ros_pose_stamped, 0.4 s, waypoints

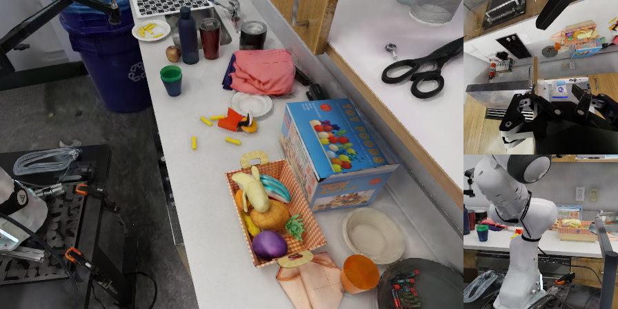R 263 -414 658, 83 -7 -56, 9 100 2, 89. Camera 539 -469 800, 8 62 -78, 99 -12 0
pose: {position: {x: 0.2626, y: -0.4137, z: 0.6582}, orientation: {x: 0.044, y: 0.882, z: -0.015, w: 0.470}}
gripper: {position: 0.0888}

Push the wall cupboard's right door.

pose: {position: {x: 0.2679, y: -0.4507, z: 0.6833}, orientation: {x: 0.036, y: 0.865, z: -0.018, w: 0.500}}
